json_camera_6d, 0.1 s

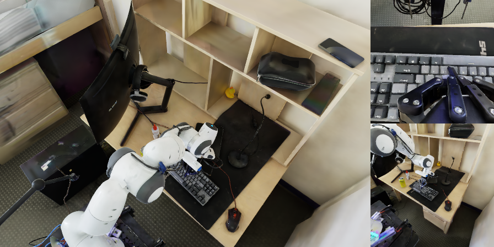R 4 283 1380, -36 79 50, -71 -58 40, 0. Camera 1368, 0 -55 -83
{"arm": {"position": [0.004, 0.283, 1.380], "rotation": [-0.603, 0.217, -0.767, -0.713, -0.578, 0.397], "gripper": 0.000}}

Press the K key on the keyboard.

{"arm": {"position": [0.007, 0.287, 1.395], "rotation": [-0.600, 0.215, -0.771, -0.712, -0.583, 0.392], "gripper": 0.000}}
